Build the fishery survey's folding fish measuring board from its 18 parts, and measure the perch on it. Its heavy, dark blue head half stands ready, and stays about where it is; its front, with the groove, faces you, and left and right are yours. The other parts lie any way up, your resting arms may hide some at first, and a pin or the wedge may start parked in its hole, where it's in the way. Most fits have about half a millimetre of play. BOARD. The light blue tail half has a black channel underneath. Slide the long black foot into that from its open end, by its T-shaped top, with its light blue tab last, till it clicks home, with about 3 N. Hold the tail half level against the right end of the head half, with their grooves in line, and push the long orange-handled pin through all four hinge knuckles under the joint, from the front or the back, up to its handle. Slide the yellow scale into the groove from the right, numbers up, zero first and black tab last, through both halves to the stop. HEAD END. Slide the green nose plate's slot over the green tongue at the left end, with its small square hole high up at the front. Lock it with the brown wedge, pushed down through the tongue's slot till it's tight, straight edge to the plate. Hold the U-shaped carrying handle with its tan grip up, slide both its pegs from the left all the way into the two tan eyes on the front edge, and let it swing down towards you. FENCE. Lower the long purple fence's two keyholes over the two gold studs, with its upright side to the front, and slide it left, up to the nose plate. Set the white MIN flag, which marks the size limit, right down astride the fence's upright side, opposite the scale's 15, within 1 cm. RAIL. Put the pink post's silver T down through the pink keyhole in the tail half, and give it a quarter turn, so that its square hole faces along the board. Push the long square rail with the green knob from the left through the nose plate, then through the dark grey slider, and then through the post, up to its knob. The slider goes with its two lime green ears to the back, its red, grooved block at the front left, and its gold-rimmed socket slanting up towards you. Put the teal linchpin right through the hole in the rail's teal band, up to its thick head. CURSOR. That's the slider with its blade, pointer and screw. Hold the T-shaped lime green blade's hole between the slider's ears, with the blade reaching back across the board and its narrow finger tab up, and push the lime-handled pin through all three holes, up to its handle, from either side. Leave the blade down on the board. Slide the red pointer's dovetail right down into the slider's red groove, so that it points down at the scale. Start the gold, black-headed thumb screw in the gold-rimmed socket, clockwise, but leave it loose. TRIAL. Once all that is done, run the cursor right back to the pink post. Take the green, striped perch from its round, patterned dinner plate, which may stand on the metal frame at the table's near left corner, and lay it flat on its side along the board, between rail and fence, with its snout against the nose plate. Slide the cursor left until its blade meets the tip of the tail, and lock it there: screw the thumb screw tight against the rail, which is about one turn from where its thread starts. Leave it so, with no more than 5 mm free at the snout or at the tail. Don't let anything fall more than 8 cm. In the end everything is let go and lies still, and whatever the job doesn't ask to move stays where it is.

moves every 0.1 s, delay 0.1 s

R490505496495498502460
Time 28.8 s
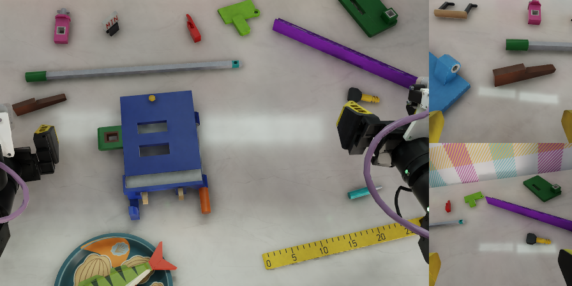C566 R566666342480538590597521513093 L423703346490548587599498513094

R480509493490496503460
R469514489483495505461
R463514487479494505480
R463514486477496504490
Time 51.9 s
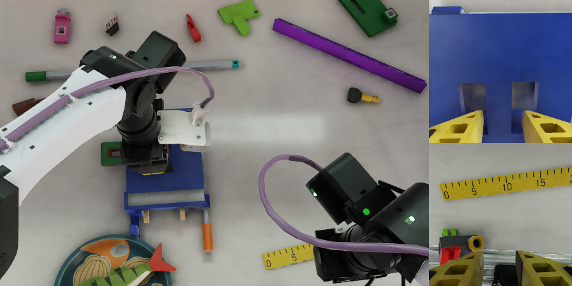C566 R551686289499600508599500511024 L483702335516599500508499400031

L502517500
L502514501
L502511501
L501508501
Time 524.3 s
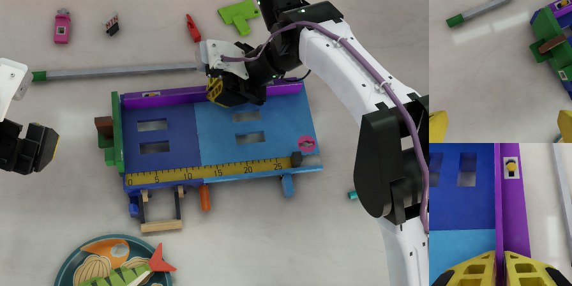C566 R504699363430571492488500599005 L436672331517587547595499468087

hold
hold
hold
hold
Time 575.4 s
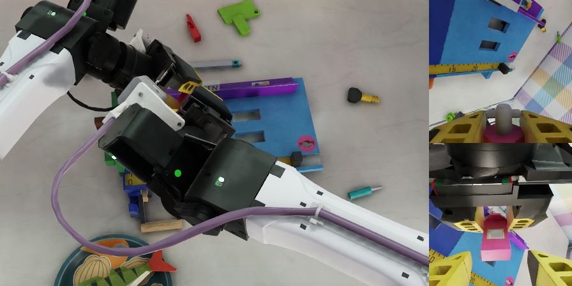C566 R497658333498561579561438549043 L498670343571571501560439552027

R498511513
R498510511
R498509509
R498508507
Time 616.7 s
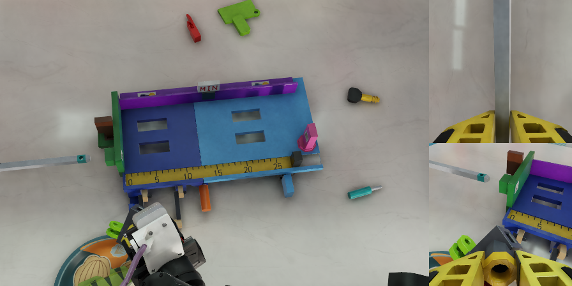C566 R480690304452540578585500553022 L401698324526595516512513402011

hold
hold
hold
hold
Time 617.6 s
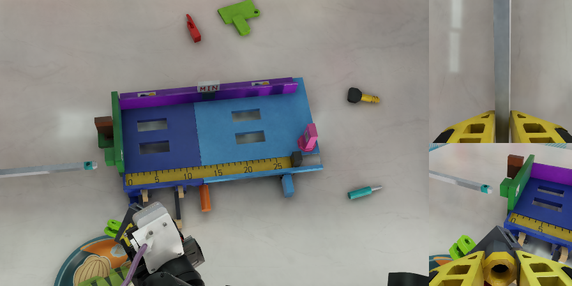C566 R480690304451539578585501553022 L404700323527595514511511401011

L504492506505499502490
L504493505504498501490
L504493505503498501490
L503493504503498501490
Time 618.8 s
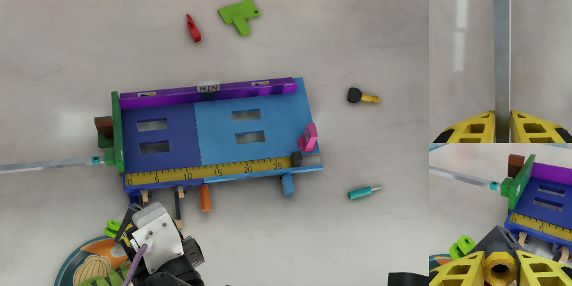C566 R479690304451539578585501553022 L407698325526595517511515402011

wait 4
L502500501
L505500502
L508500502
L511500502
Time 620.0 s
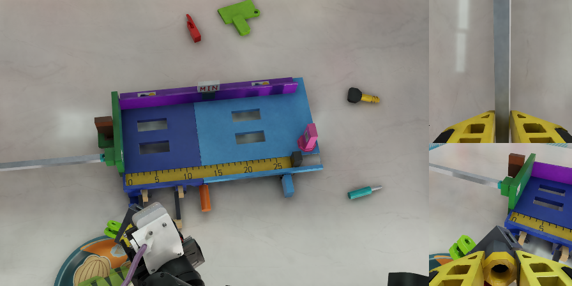C566 R480690304451539578585501553022 L411698326526595518511515402011

L507500500
L507500500
L508500500
L507500500
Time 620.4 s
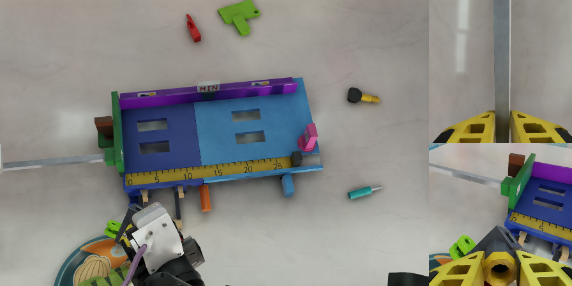C566 R480690304451539578585501553022 L413698326526595518511515402011

L508500501
L508500501
L507500500
L504500500
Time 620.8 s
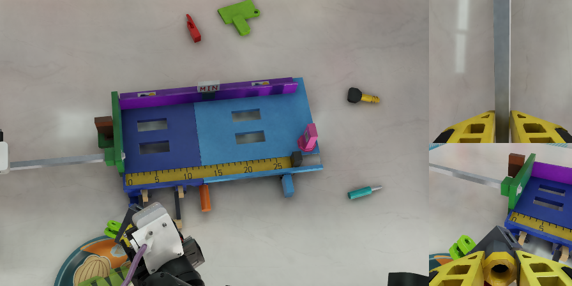C566 R480690304451539578585501553022 L415698326526595518511515402011

hold
hold
hold
hold
L508500500
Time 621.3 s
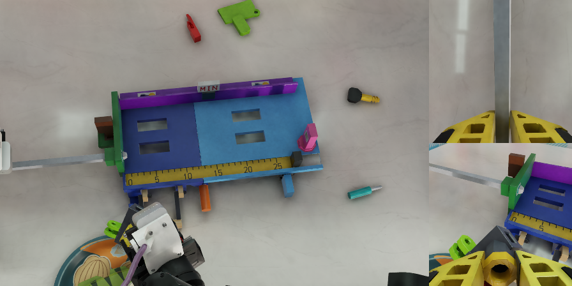C566 R480690304451539578585501553022 L416698326526595518512515402011

L514499501
L518499501
L519500501
L518501500
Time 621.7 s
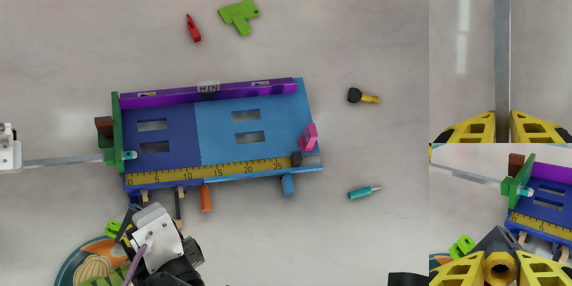C566 R480690304451539578585501553022 L420697327526595518511516402011

L518501500
L518501500
L518501501
L518501501
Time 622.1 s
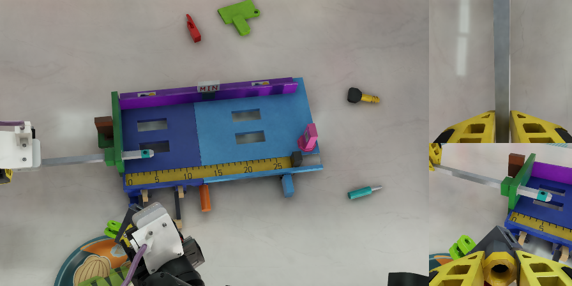C566 R480690304451539578585501553022 L427697328527595518511516402011

L517501501
L510501500
L509501500
L508501500
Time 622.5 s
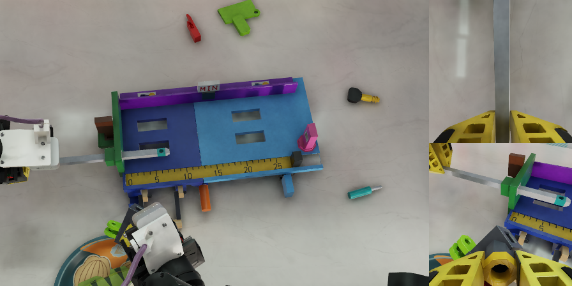C566 R480690304451539578585501553022 L433697328527595518511515402011

L509502500
L506502500
L505502500
L505502500
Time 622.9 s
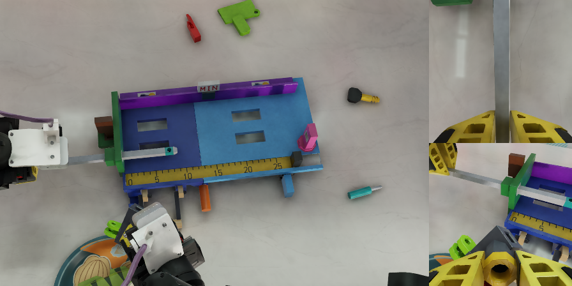C566 R480690304451539578585501553022 L436697328527595518512515402011

L507502501
L507502501
L504502500
L501502500
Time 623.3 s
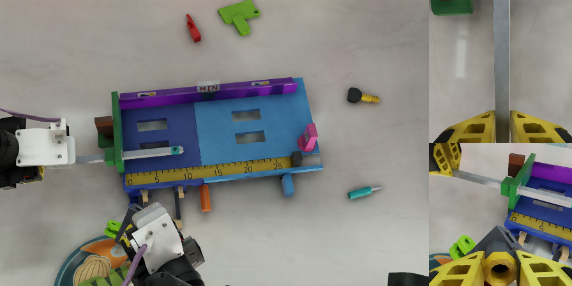C566 R480690304451539578585501553022 L438697329527595518512515402011

hold
L499502500
L499502500
L499502500
L499502500
L499502500
L499502500
L499501500
L498501501
L498501501
L499501501
L506501501500500500490
L512501502
L518501502
L521501502
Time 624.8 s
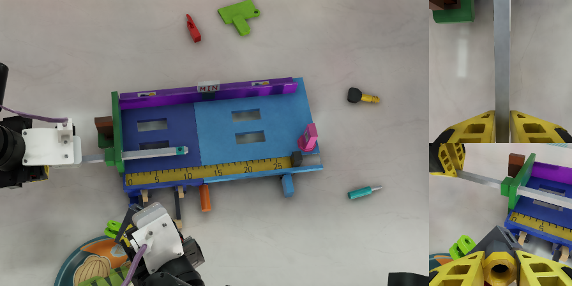C566 R480690304451539578585501553022 L441697329525595519511517402011

L523501502
L525501502498500497490
L528502502498500496490
L533502502498501495490
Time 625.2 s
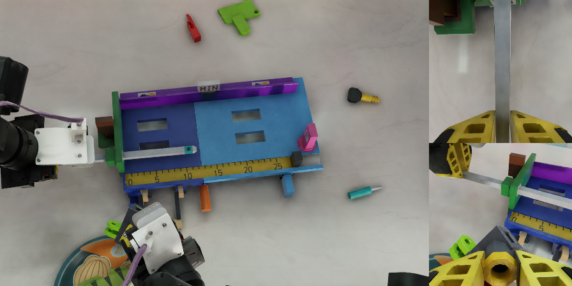C566 R480690304451539578585501553022 L443697329521596519512517402011

L532502503499502493490
L535502504499503491490
L535502505500503490490
L537501506500504490490
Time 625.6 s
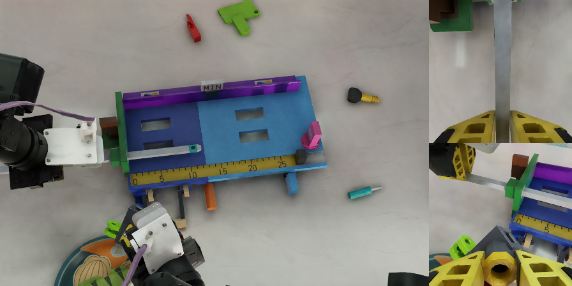C566 R480690304451539578585501553022 L445697329517597518514516402011

L537501506500505490490
L538500507501505489490
L538500507501505489490
L539499507502505488490
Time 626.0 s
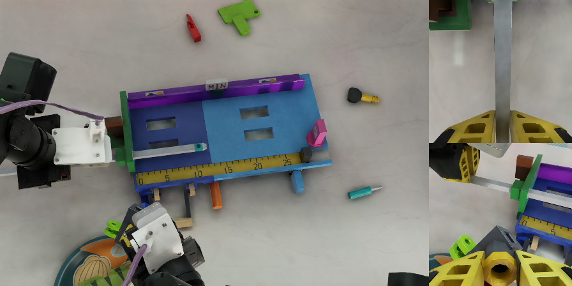C566 R480690304451539578585501553022 L448697329515597517515515402011

L538499507502506488490
L536499507502506488490
L534499508502506488490
L533499508502507488490
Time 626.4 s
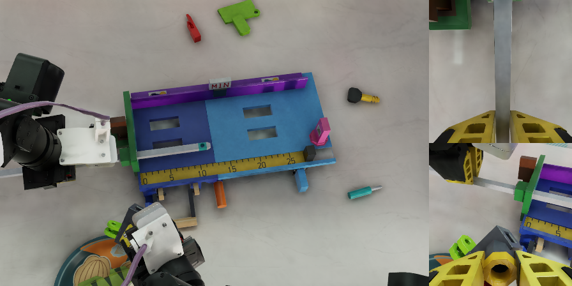C566 R480690304451539578585501553022 L449697329515597517516514402011

L533499508502507488490
L533499508502507488490
L533499508502507488490
L533499508502507488490
L533499508502506488490
L532499508502506488490
L532499508502507488490
L532499508503507488490
L532499508503507488490
L532499508502507488490
L500500500500500500490
hold
hold
L502500500
L502500500500500499509
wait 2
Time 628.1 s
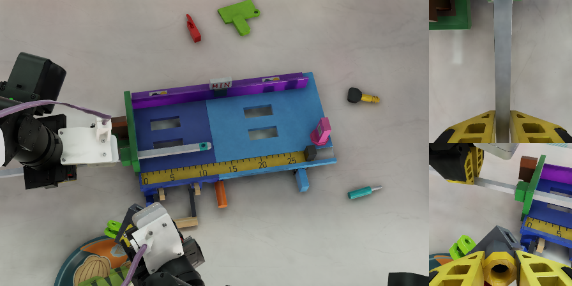C566 R480690304451539578585501553022 L449697329515598516516514402011

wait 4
L505500501
L508500501
L510500502
L513500502
L513500502
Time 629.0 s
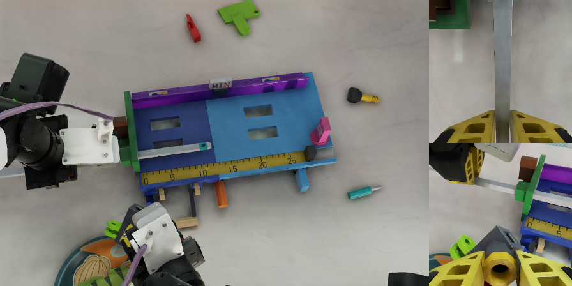C566 R480690304451539578585501553022 L449697329512598517516515402011

L516500502499501497500
L519500503499501496500
L519500503499501495500
L522500503499502494500
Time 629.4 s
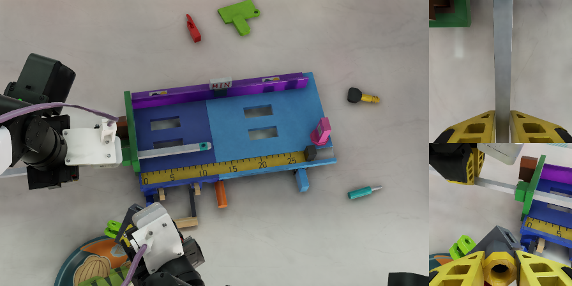C566 R480690304451539578585501553022 L449697329509598517516516403011

L525500504499502493500
L525500504499502492500
L524499504500502491500
L523499504500502491500
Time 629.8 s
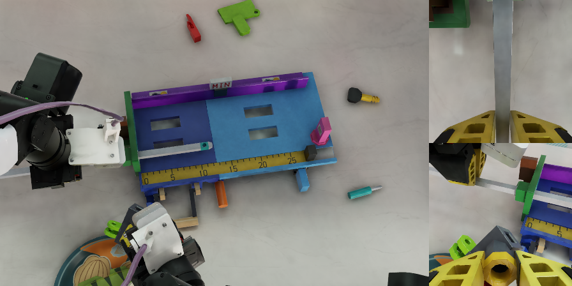C566 R480690304451539578585501553022 L450697329507598516517515403011

L522499504500503491500
L522499504500503491500
L522499504500503491500
L521499504500503491500
L520499504500502491500
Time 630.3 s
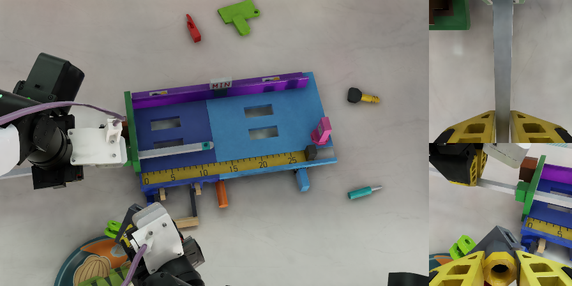C566 R480690304451539578585501553022 L451697329507598516517515403011

L520499504500502491500
L520499504500502491500
L520499504500503491500
L520499504500503491500
L520499504500503491500
L520499504500503491500
L519499504500503491500
L520499504500503491500
L520499504500503491500
L515499503500503491490
L510499503500503491490
L507499503500502491490
L504499502500502491490
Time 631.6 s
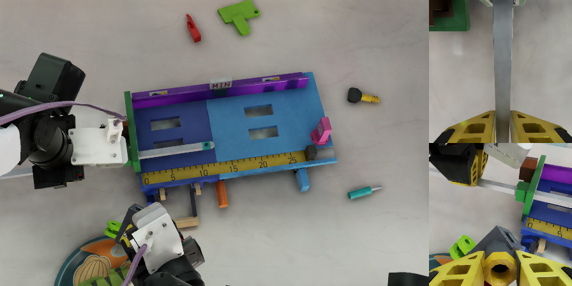C566 R480690304451539578585501553022 L451697329507598516517515403011

L505499502500502491516
L505499502501502491516
L504499502501502492513
L497500500500501497500
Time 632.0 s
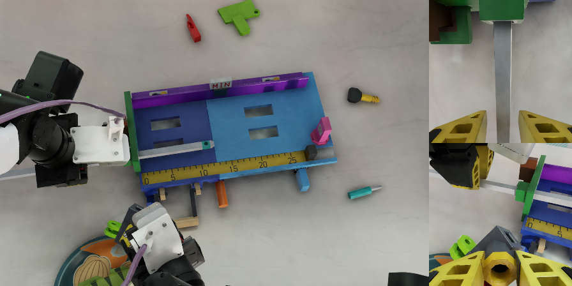C566 R480690304451539578585501553022 L453697329514598516516514402025

L493501499
L491502498
L492502498
L492502498
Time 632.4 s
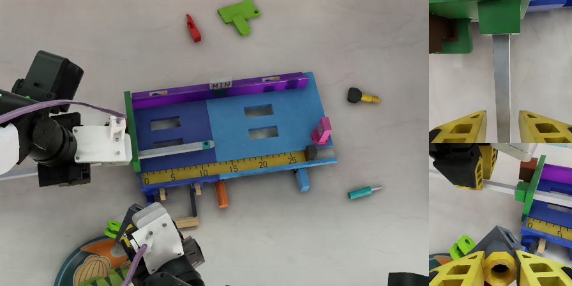C566 R480690304451539578585501553022 L454697329516597516514514402025

L491500499498499497500
L491500499496500494500
L493500499496500494500
L495501496494501493500
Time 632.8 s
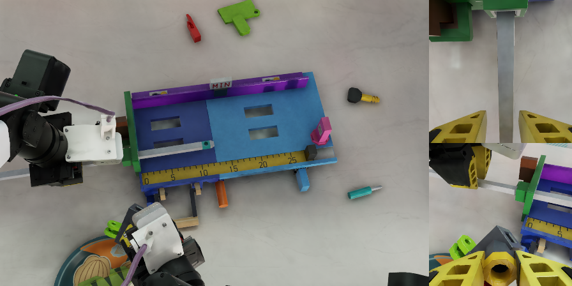C566 R480690304451539578585501553022 L451698330519597515516512402025

L497502494493502492500
L497502495492502492500
L497504494491501492500
L497505493490502492500
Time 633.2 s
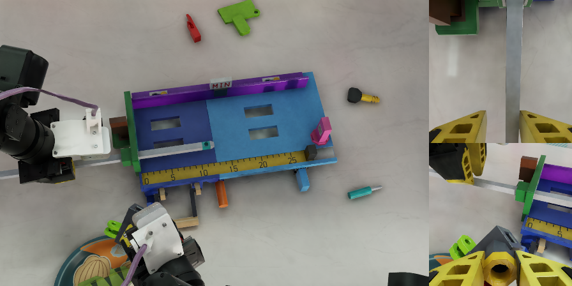C566 R480690304451539578585501553022 L449697330526596513517509402025

L499504493491502494500
L501502494493502497500
L503500495495501498500
L503500496495501499500
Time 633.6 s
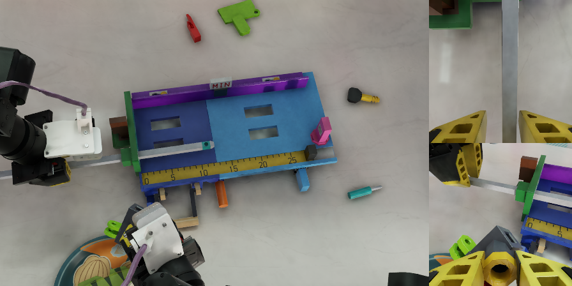C566 R480690304451539578585501553022 L448699329531595509516504401025

L503500496495500500500
L502500496495500500500
L502501497496500500500
L501501496497500500500
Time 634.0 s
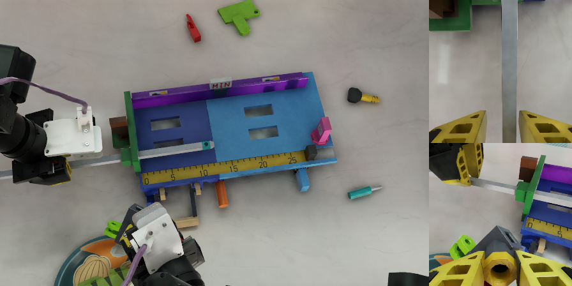C566 R480690304451539578585501553022 L448698329532594507516502401025

L501501497
hold
hold
hold
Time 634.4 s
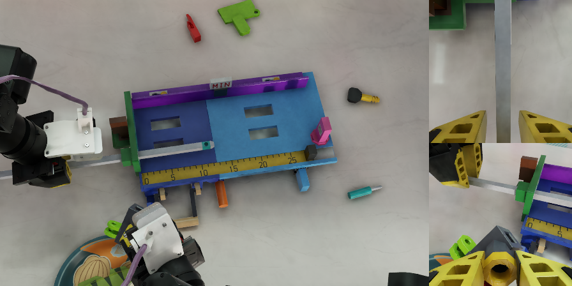C566 R480690304451539578585501553022 L448699328532595505516500401025

hold
L500500501500500500495
L500500501500500500495
L500500501500500500495
L500500500500500500495
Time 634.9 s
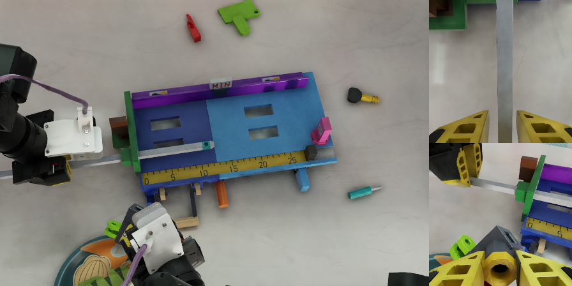C566 R480690304451539578585501553022 L448699329532595505516500401021

L500500500500500500495
L500500500500500500495
L500500500500500500495
L500500500500500500495
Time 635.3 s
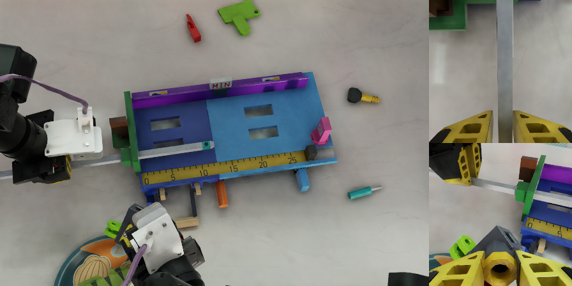C566 R480690304451539578585501553022 L448699329532595505516500401014

L500500500500500500495
L500500500500500500495
L500500501500500500495
L500500501500500500495
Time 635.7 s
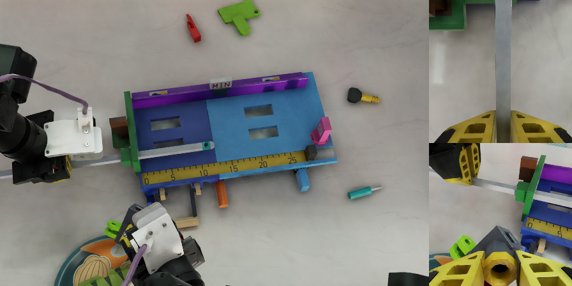C566 R480690304451539578585501553022 L449699328532595505516500401010

L500500501500500500495
L500500501500500500509
hold
hold
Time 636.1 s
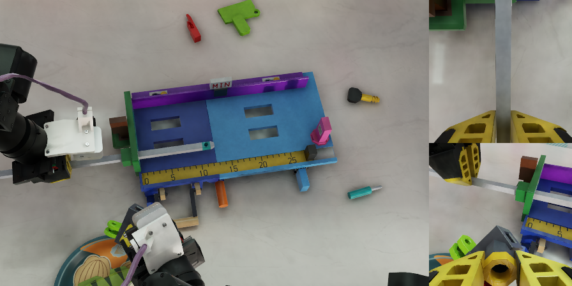C566 R480690304451539578585501553022 L449699328532595504516499401010

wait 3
L504499501
L509498501
L511498501
L514498502
L514499502
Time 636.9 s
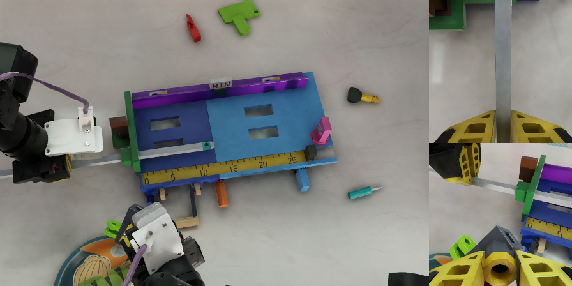C566 R480690304451539578585501553022 L449698328531595504516499401010

L514499502
L514499502
L514499503
L516499503
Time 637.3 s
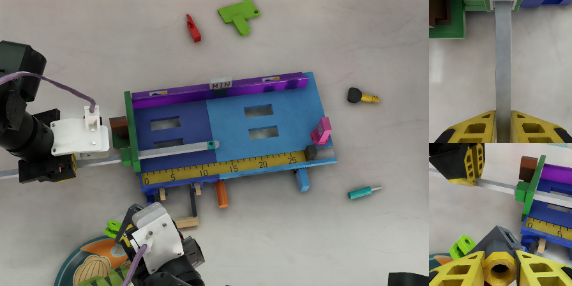C566 R480690304451539578585501553022 L451698329531595504516499401010

L517499503
L516499503
L514500503
L511500502
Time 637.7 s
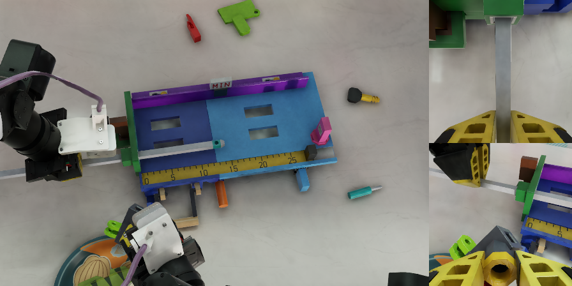C566 R480690304451539578585501553022 L453698329530595503516498401010

L510500502
L510500501
L509500501
L509500502
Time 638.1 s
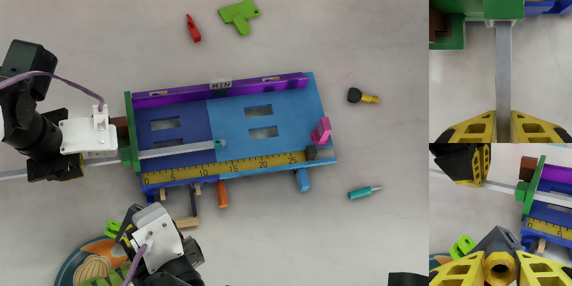C566 R480690304451539578585501553022 L453698329530595503517498401010

L509500502502501498500
L508499502502501498500
L508499502502502497500
L508499502502502497500
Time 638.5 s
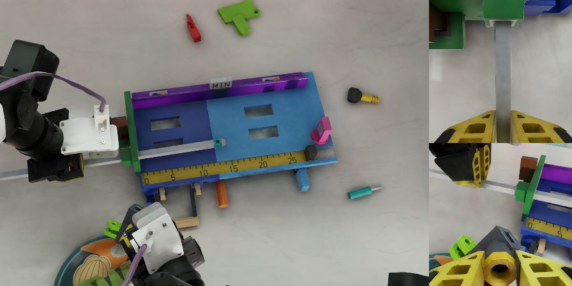C566 R480690304451539578585501553022 L453698329529596503517498402010

L508499502501502497500
L508499502501502497500
L508499502502502497500
L508499502502501497500
L508499502502501497500
L511498503502501497500
L514497504502501497500
L517497504502501497500
L520497505502502496500
L522497505501502495500
L520497505501501495500
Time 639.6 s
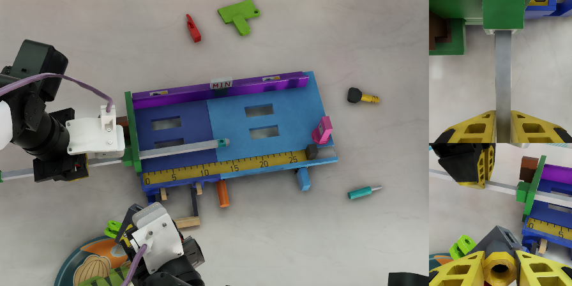C566 R480690304451539578585501553022 L455698329528596504517499401010

L517497504501501495500
L518497504501501495500
L519497505501501495500
L519497505501501495500
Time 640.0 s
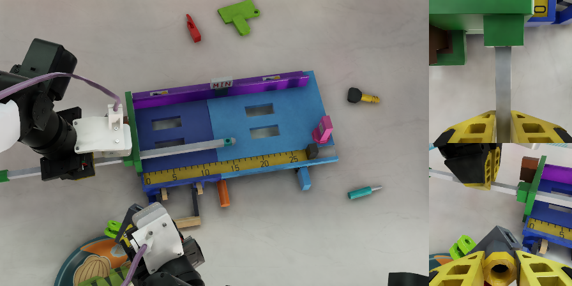C566 R480690304451539578585501553022 L458698330528596504517499401010

L517497504501501495500
L514497504501501495500
L511497503502501495500
L510497503502501495500
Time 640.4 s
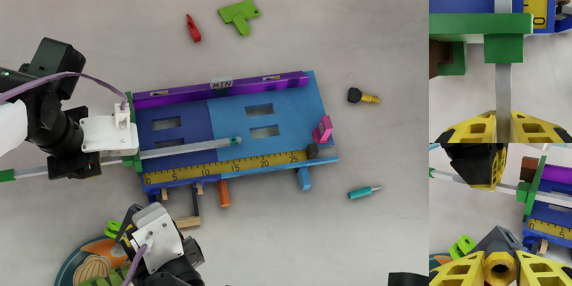C566 R480690304451539578585501553022 L460698330528596504517499401010

L509497503502501495500
L508498503501501495500
L506498502501501496500
hold
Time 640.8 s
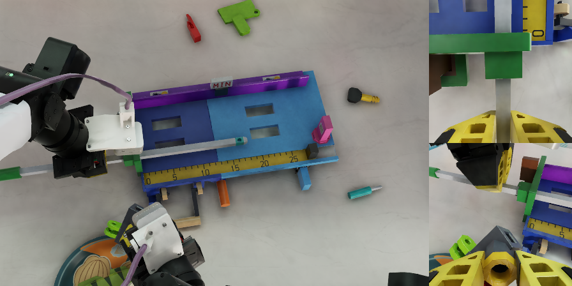C566 R480690304451539578585501553022 L462698330530595505516500401010

hold
hold
hold
hold
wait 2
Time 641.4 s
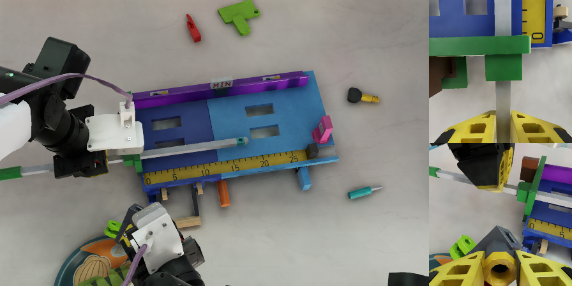C566 R480690304451539578585501553022 L463698331531595505516500401010

hold
L498500500
L497500500
R509494503497505502490 L497500500
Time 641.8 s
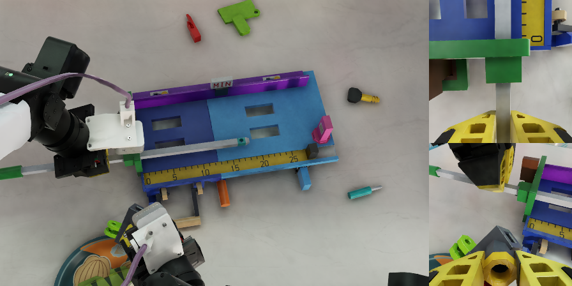C566 R480690304451539578585501553022 L463698331533594504516499401010

R517488506494510504490 L497500500
R530485511492513506490 L497500500
R539485515491515507490 L497500500
R541492518492515506490 L497500500
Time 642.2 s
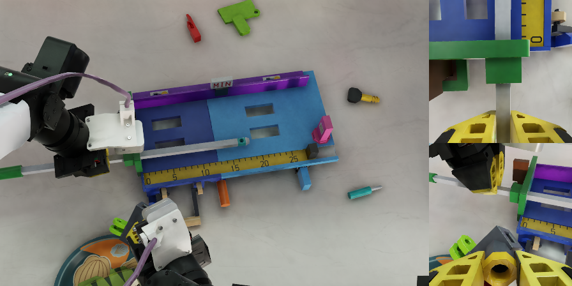C566 R483685305453540578587508548022 L463698331533594504516499401010

R546502517492515503490 L498500500
R548510515491514501490 L498500500
R550510516491514502490 L498500500
R536508511493510501490 L498500500
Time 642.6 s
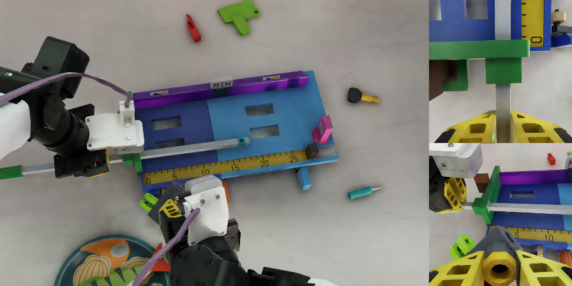C566 R496682311462542582592517534022 L463698331533594504516499401010

R533508510492509502490 L498500500
R534510510491508503490 L498500500
R543510514490510504490 L498500500
R533510509492508503490 L498500500
